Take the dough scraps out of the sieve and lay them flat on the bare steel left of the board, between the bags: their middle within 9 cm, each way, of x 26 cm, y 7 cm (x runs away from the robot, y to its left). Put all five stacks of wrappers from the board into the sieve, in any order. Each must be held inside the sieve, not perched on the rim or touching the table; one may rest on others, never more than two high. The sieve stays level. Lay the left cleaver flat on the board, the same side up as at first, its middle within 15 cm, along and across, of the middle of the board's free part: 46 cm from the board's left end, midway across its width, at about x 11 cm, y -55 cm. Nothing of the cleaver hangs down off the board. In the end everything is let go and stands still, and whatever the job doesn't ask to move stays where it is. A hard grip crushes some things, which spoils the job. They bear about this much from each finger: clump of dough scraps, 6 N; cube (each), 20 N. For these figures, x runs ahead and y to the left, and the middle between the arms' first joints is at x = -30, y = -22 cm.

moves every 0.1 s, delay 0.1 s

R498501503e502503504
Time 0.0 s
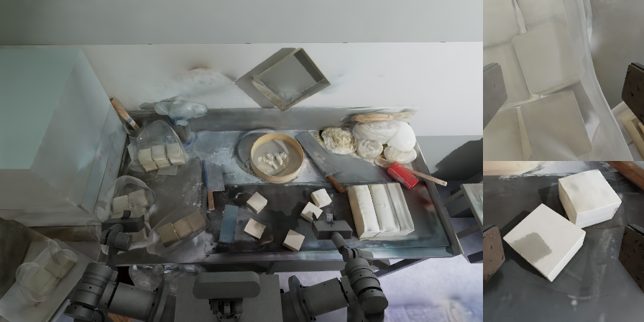C558 R601815372497565576600502502078e605790227 L379814367496584554600502504078e377804253

R495503511499498500500e507511516
R489505521497496501500e513521532
R484505531497496501500e517528548
R482501538497496500500e517529559
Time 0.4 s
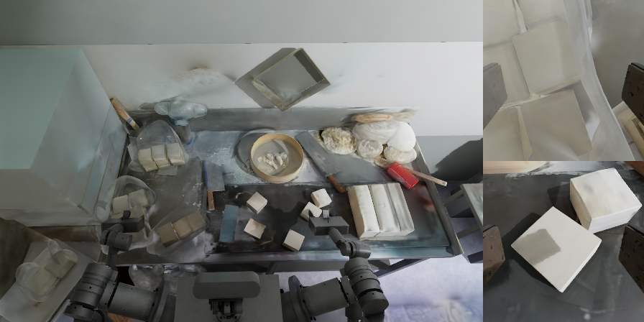C558 R596818380493568573600504506078e608796240 L379814367496584554600502504078e377804253

R482496543496496499500e516528571
R483489547497497498500e514523578
R485483547497498497500e510516579
R488478544498499497500e506508576
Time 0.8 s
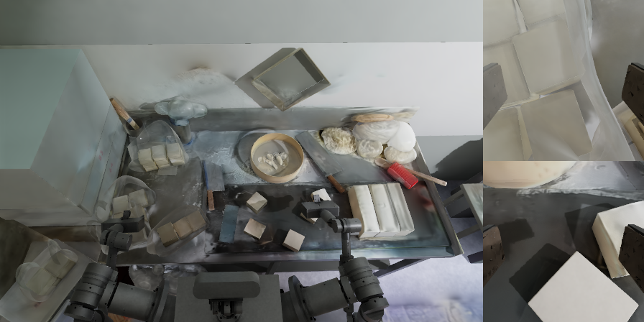C558 R588816398490573567599503511078e613805269 L379814367496584554600502504078e377804253

R491475539499500498500e503502566
R495478529499501498500e501499550
R497483518e500498530
R500492507e500499510
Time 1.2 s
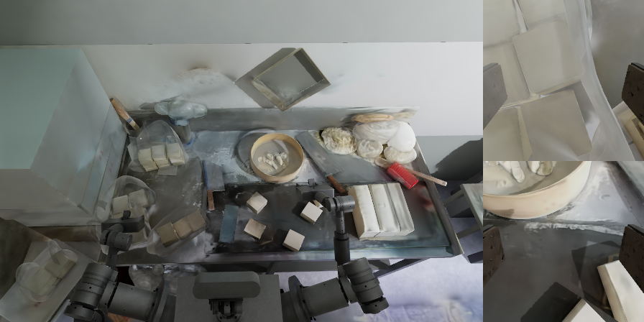C558 R584808410492575566599501511078e614807290 L379814367496584554600502504078e377804253

R502498502
R503499501
R502499501
R502499501
R502500501
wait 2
R499501503e500500503
R496504512499499500500e499499511
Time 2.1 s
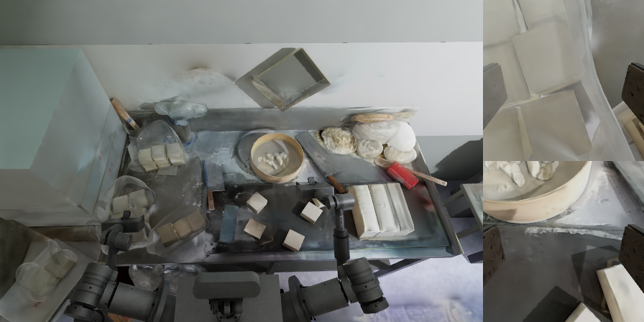C558 R585808410493575565599501510078e613806294 L379814367496584554600502504078e377804253

R493508524498498500500e497497523
R489511534497498501500e495495533
R484512542496498501500e493492541
R481512548496497500500e491488547
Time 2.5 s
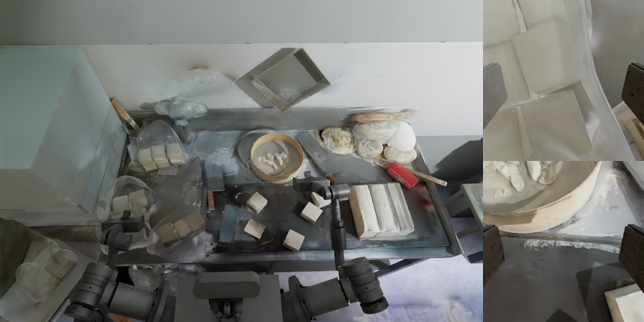C558 R580814423490579561599502513078e611804306 L379814367496584554600502504078e377804253

R478510552496496500500e488484551
R478507552495496499500e487480553
R477503551495497499500e486476553
R478500549496497499500e485473550
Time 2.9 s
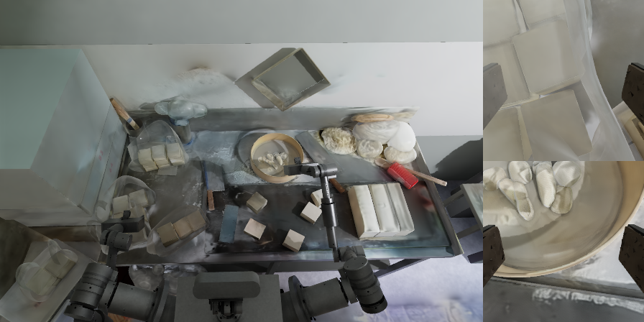C558 R570818445488583554598503518078e606796327 L379814367496584554600502504078e377804253

R479497545496497498500e484471546
R482495538496498498500e485470541
R484493533497498499500e486471535
R488493526497499499500e488475527
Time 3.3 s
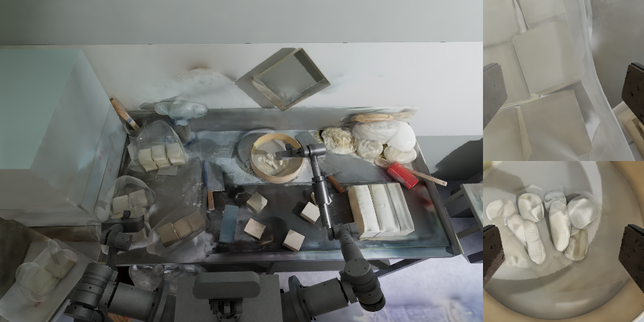C558 R563817461489587548598501521078e600785343 L379814367496584554600502504078e377804253

R491493518e491480520
R494495510499499499500e495489511
R498498504e498495505
hold
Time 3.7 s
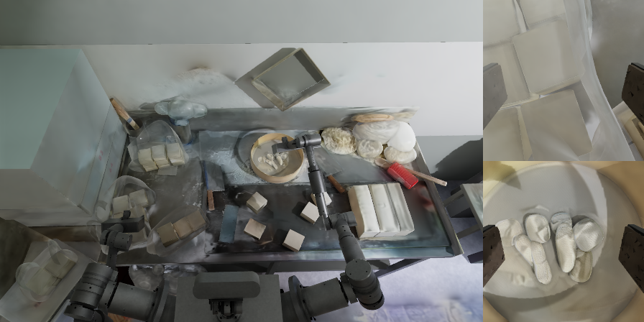C558 R560815466489588547598500522078e597779350 L379814367496584554600502504078e377804253

hold
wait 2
R505520500e503507494
R515559498500499502500e508518482
R518568495e509520479
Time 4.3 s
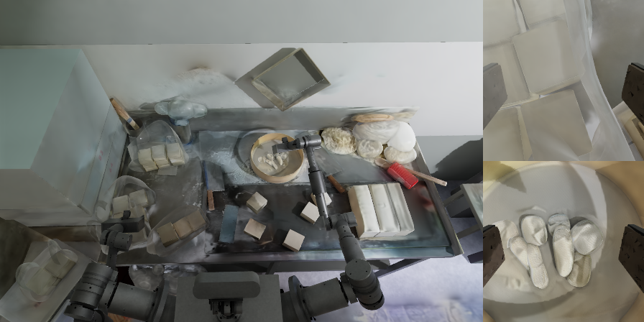C558 R563825468488587548597501523078e598780348 L379814367496584554600502504078e377804253

R510535495e505510489
R501506499
hold
hold
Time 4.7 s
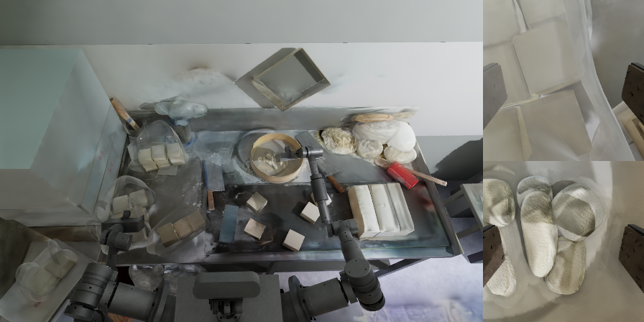C558 R566836465488588546597501522078e600784344 L379814367496584554600502504078e377804253

hold
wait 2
R500502500500499500490
R499504500500499500490
R498505500
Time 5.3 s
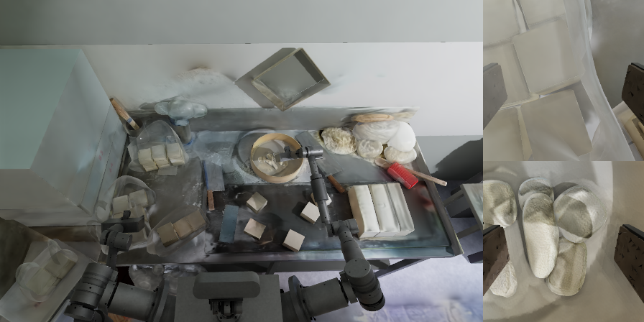C558 R566836466488588547597501523069e600784344 L379814367496584554600502504078e377804253

R499504500
R499503500
R499504500
R499504500
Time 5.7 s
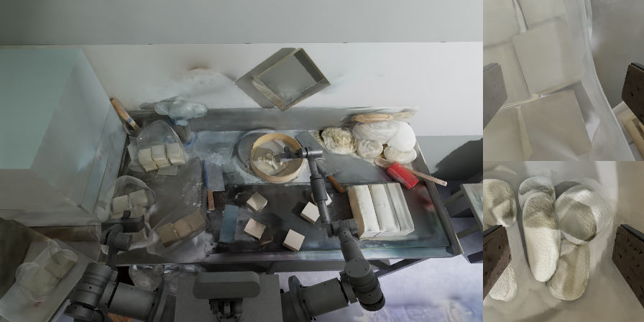C558 R565837466487588547597502523068e600785344 L379814367496584554600502504078e377804253

R499504500
R499504500
R499504500
R499504500
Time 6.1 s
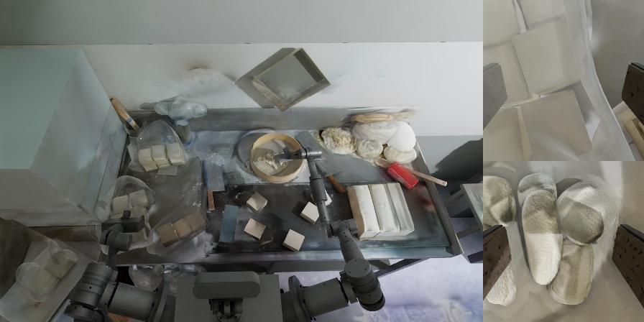C558 R565839466487588547597502523068e600785344 L379814367496584554600502504078e377804253

R498503500
R498503500
R499503500
hold
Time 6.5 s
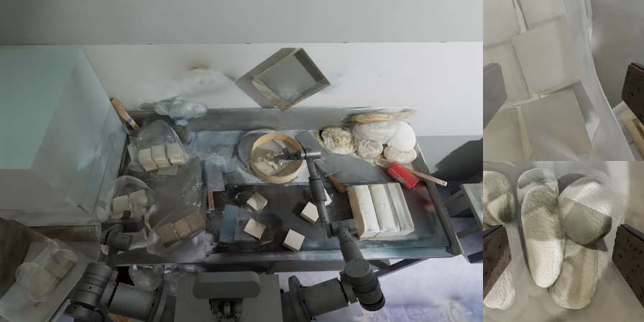C558 R565840466487588547597502523068e599785344 L379814367496584554600502504078e377804253

hold
hold
hold
R500502500500500500493
R501503499500500500493
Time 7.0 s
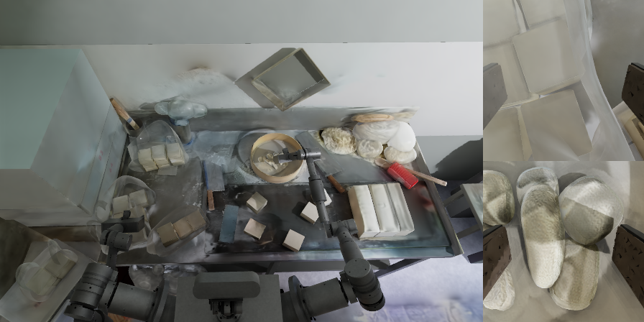C558 R564841466487588547597502523064e599785344 L379814367496584554600502504078e377804253

R501503499
R500504500
R500504500
R500504499
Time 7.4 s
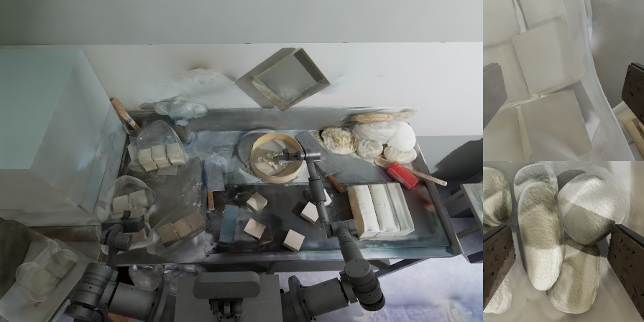C558 R565842466487587547597502523062e599785343 L379814367496584554600502504078e377804253

R500504499
R500504499
R500502499
hold
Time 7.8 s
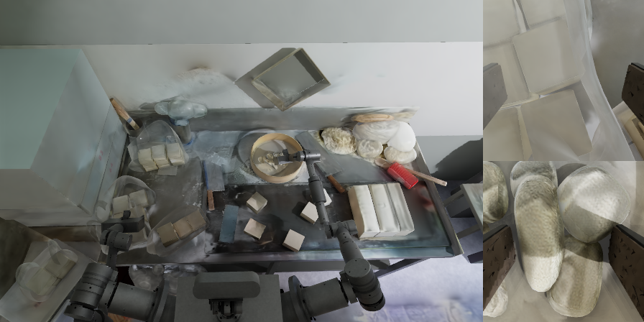C558 R565843466487588547597502523062e599786343 L379814367496584554600502504078e377804253

hold
hold
hold
R500500500500500500492
R500500500500499500492
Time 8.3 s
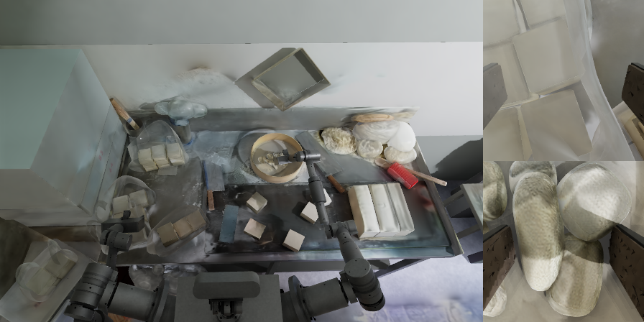C558 R565843466488588547597501523057e599786343 L379814367496584554600502504078e377804253

hold
hold
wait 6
R500494500
R500488500
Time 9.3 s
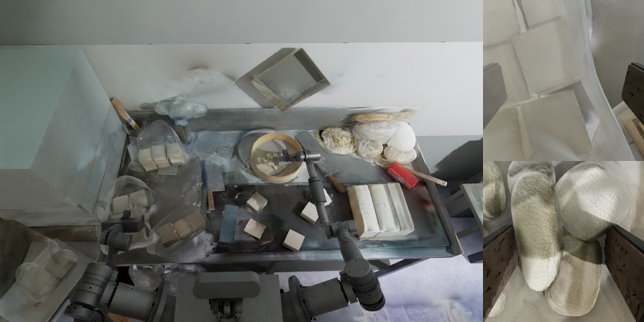C558 R564843465487588546597502524056e599786343 L379814367496584554600502504078e377804253

R500486500
R500486501
R500486501
R500488500
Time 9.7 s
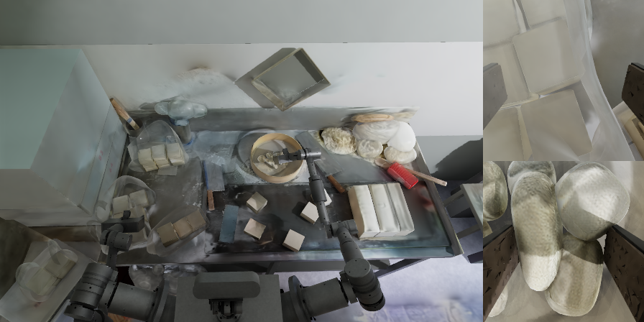C558 R564838465487588546597501525056e600785344 L379814367496584554600502504078e377804253

R500488500
R500487501
R500486501
R500485500
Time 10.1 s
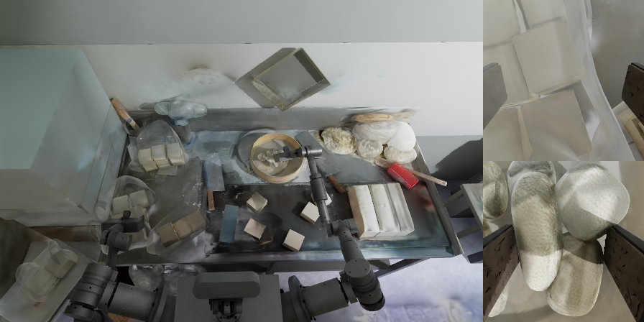C558 R564833465487588546597501525056e600784345 L379814367496584554600502504078e377804253

R500485500
R500488501
R500488501
R500486500
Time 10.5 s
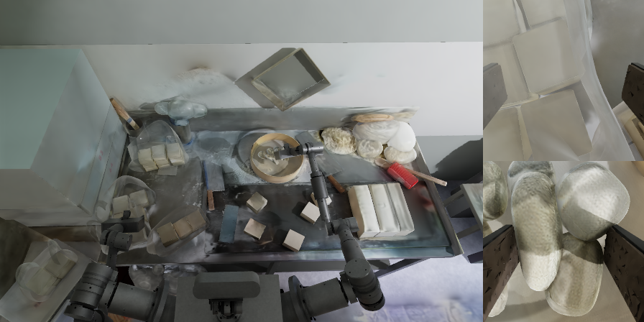C558 R564827465487588546597501525056e600783346 L379814367496584554600502504078e377804253

R500485500
R500486501
R501486501
R500488500
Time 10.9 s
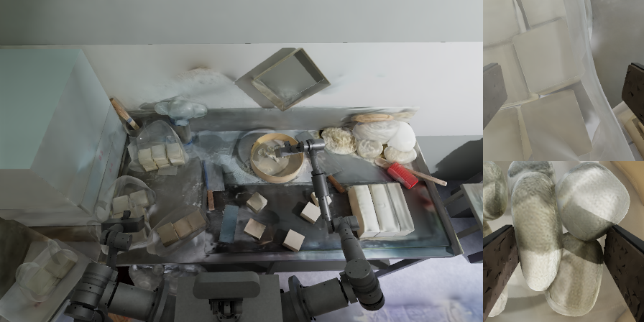C558 R564821465487588546597501525056e600782347 L379814367496584554600502504078e377804253

R500494500
hold
hold
hold
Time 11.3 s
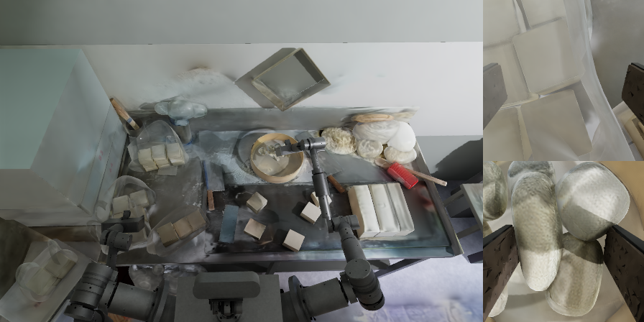C558 R564820465487588546597501525056e598781347 L379814367496584554600502504078e377804253

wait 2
R485501499500499500500e492500500
R446506494500495501500e472502500
R397509484501489503500e448504496
R357508469501484503500e428503490
R333504451502480503500e417498482
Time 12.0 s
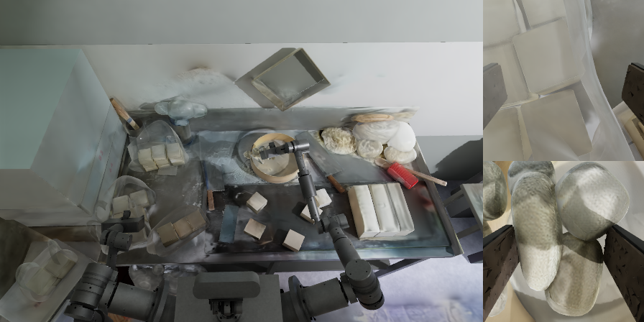C558 R527823458479587544593503537056e583781345 L379814367496584554600502504078e377804253

R398500466502488502500e451498487
R397496454502487501500e451496481
R364492430504482501500e434492470
R405493446502486502500e457495478
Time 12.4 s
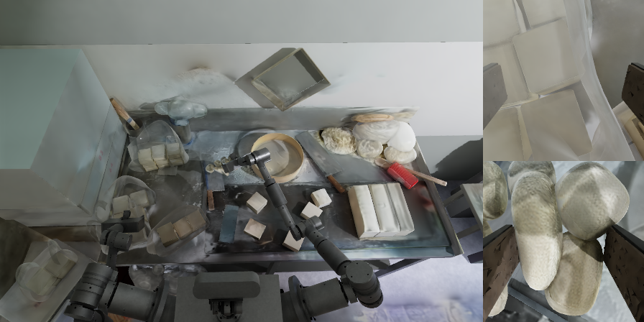C558 R471821434466584541581504559056e558780337 L379814367496584554600502504078e377804253

R425493449503489500500e466494478
R419491441504488500500e462493473
R434492447502489501500e472495478
R476497480502496500500e490498492
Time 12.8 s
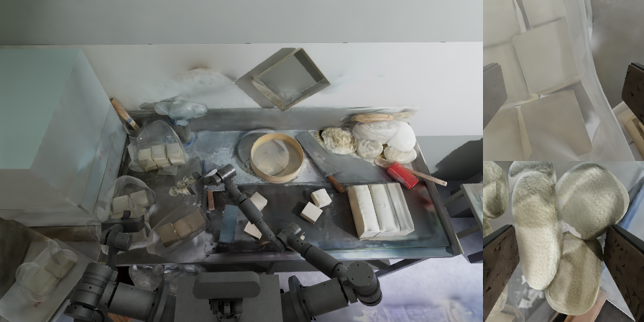C558 R442817413459583538570502571056e543778328 L379814367496584554600502504078e377804253

R496499497
hold
hold
hold
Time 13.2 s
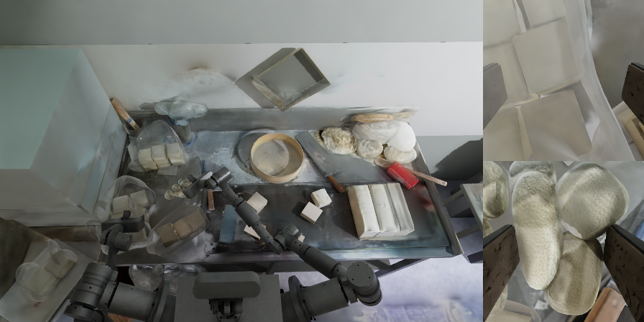C558 R441818412459582539570501572056e541778326 L379814367496584554600502504078e377804253

R500506500
R500512500
R500514500
R500514500
R500514500e507503505
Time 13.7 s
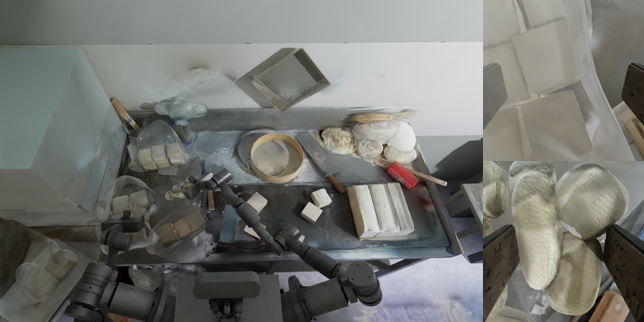C558 R442823412459582539570501571056e542779326 L379814367496584554600502504078e377804253

R500514499e508502506
R501509500
R500509500
R500512500
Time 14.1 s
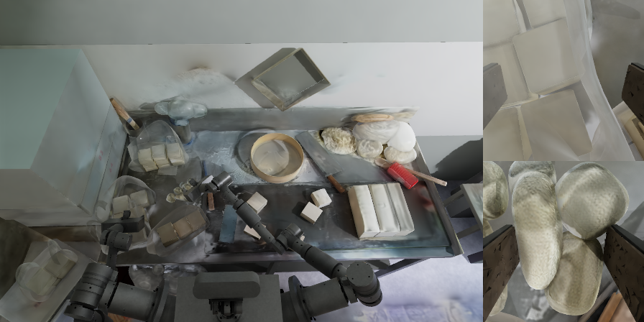C558 R441827412459582539570501571056e544780327 L379814367496584554600502504078e377804253

R500514500
R500514500
R500513500
R500511500
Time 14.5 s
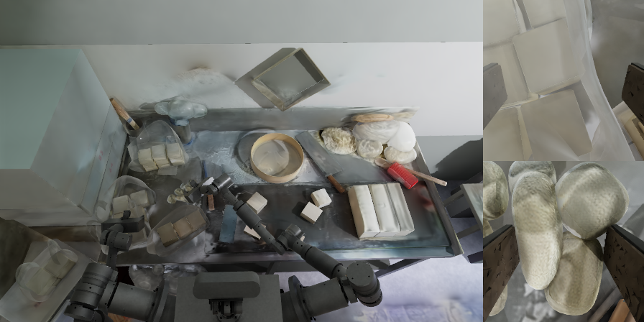C558 R442833412459582539570501571056e544780327 L379814367496584554600502504078e377804253

R500509500e504500505
R500509500e504500505
R500509500
R500507500
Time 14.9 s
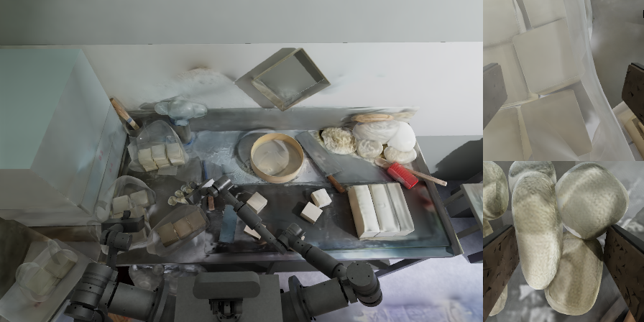C558 R442837412459582539570501571056e545781327 L379814367496584554600502504078e377804253

R500506500
R500506500
R500506499
R500505499
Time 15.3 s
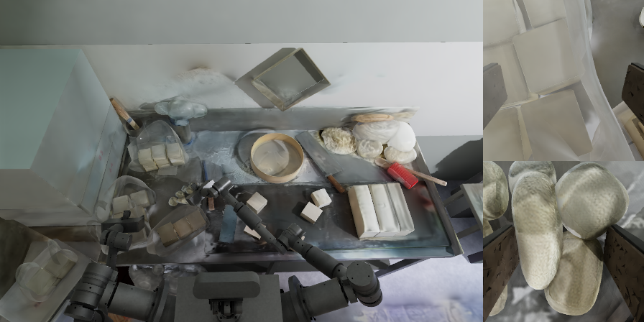C558 R442840412459582539570501571056e546781327 L379814367496584554600502504078e377804253

R500505500
R500504500
R500504500
R500504500
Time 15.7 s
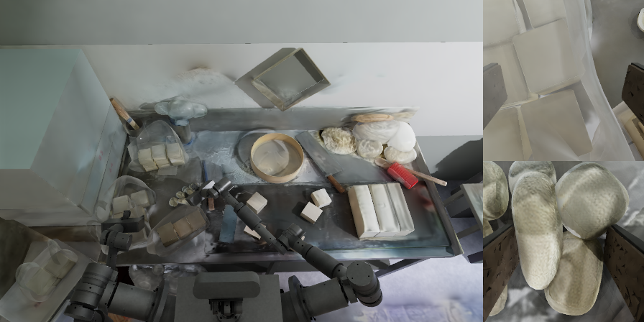C558 R442842412459582539570501571056e546781327 L379814367496584554600502504078e377804253

R499503500
R500504500
R500504499
R500504499
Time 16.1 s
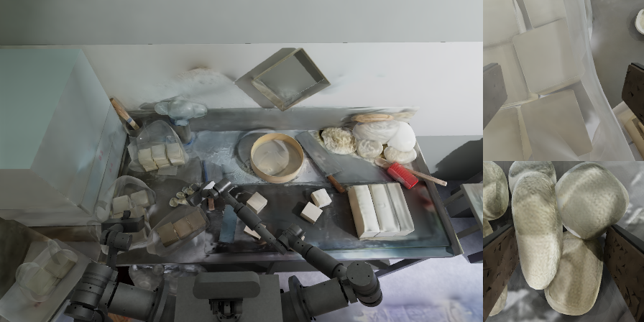C558 R442843413459582539570501571056e546781327 L379814367496584554600502504078e377804253

R500504500e503499505
R500504500e503499505
R499503500
hold
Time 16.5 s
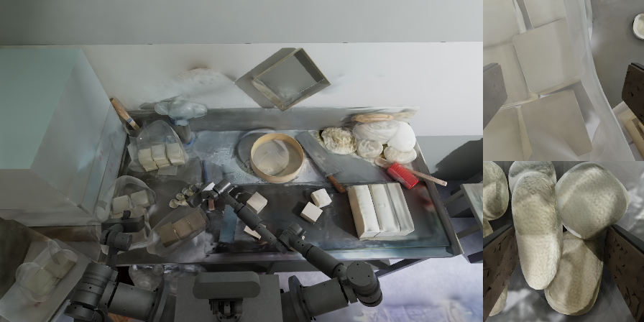C558 R442845412459582539570501571056e546781328 L379814367496584554600502504078e377804253

hold
hold
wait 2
R500498500500500500522
R500496500500500500522
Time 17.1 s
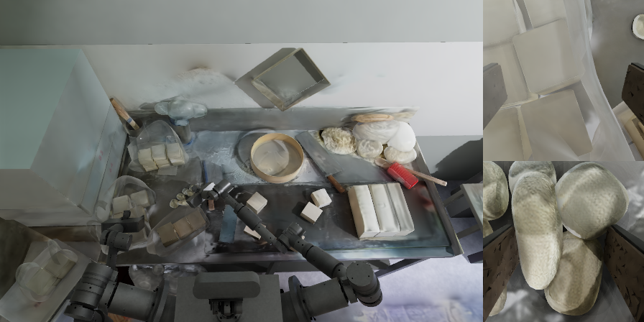C558 R442845412459582539570501571071e546781328 L379814367496584554600502504078e377804253

R500491500500500500506
R500488500
R501487500
R501487500
